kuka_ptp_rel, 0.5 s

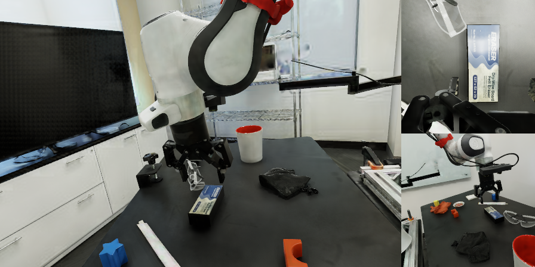R joints 9 12 -12 -137 -15 145 -71, 488 -57 88, -5 -18 -98, -98 18 2, 87. Camera 371 417 344, 21 -94 -28, -97 -18 -15

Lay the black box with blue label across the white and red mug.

PTP_REL {A1 -0.13, A2 0.68, A3 0.06, A4 0.05, A5 -0.01, A6 0.58, A7 0.07}
